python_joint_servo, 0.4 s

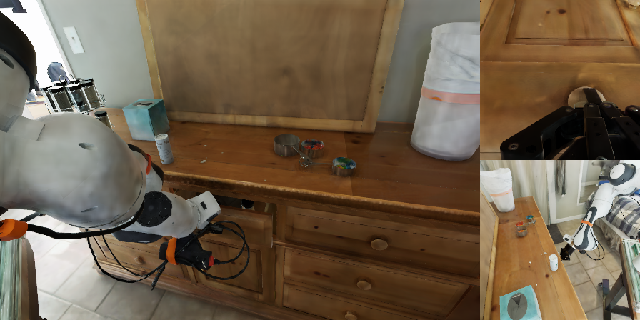R joints -57 69 37 -132 0 205 -79, 527 -29 -180, 48 34 -81, -57 82 0, 0. Camera 302 -512 402, 51 68 -53, 77 -63 -7
arm.servo_j([-0.996, 1.212, 0.643, -2.306, 0.008, 3.576, -1.386])
arm.gripper.move(0.000)

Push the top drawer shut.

arm.servo_j([-0.904, 1.269, 0.664, -2.189, 0.030, 3.576, -1.339])
